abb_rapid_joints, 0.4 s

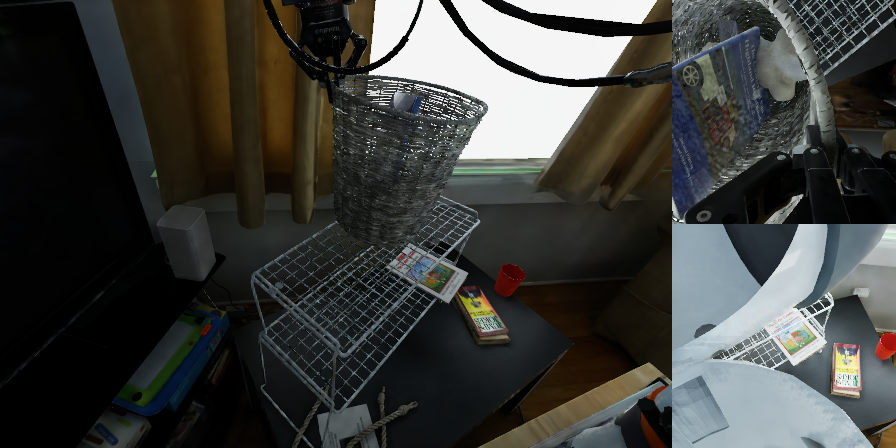R joints 17 19 11 -77 -11 89 43, 582 243 698, -4 -17 -98, 25 95 -18, 10. Camera 22 457 869, 73 -31 -61, -35 -94 6
MoveAbsJ [17.5,18.7,10.6,-77.2,-11.2,89.3,42.5], vmax, fine, tool0;
g_MoveTo 10.2;

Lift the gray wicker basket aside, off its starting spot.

MoveAbsJ [23.5,23.6,12.3,-69.9,-10.9,85.0,53.5], vmax, fine, tool0;
g_MoveTo 0.3;
